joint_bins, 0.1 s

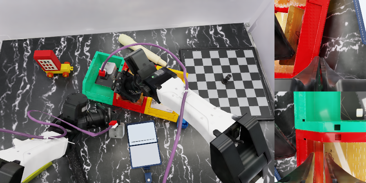R joints 32 128 102 -30 -24 -29, 427 27 65, 21 62 -76, 94 -34 -2, 14. L joints -24 110 49 25 43 71, 380 44 39, 27 -86 -44, -78 7 -62, 0. Camera 133 -8 753, 40 -2 -91, -7 -100 -1

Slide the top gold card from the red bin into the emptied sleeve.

128 128 127 129 127 127 34 128 128 128 128 128 128 0
